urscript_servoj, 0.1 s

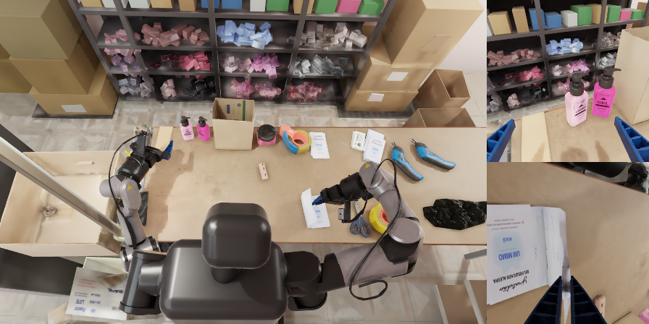R joints -76 -101 87 -85 38 -75 -108, 314 -343 107, -7 55 -83, -13 82 55, 7. L joints -22 20 30 -115 -129 -67 -65, 539 304 212, 93 -28 -24, -29 -96 -1, 101. Camera -91 -36 1176, 48 -1 -88, 2 -100 2
servoj([-1.3201, -1.7547, 1.5190, -1.4907, 0.6615, -1.3142, -1.8926]) # right
rq_move(236) # right
servoj([-0.3910, 0.3547, 0.5228, -2.0121, -2.2577, -1.1687, -1.1337]) # left
rq_move(0) # left

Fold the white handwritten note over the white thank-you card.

servoj([-1.2372, -1.6485, 1.5460, -1.1855, 0.5528, -1.4436, -2.0940]) # right
rq_move(255) # right
